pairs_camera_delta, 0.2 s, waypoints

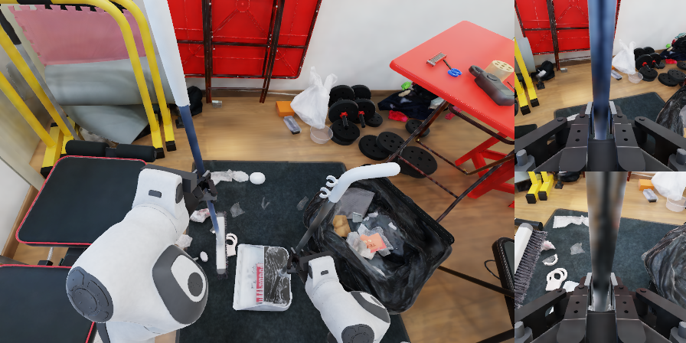R 135 271 823, -24 -25 94, 97 -16 21, 18. L -132 11 573, 18 -41 90, 97 20 -11, 17. Camera 1197, 12 -59 -80

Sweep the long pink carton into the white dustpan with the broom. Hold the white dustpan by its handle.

R: position x=+35 y=-17 z=-14 rotation rx=+0.3 ry=-3.6 rz=+2.8 grip=-17 | L: position x=-22 y=+15 z=+0 rotation rx=-1.5 ry=-1.4 rz=-2.9 grip=-17
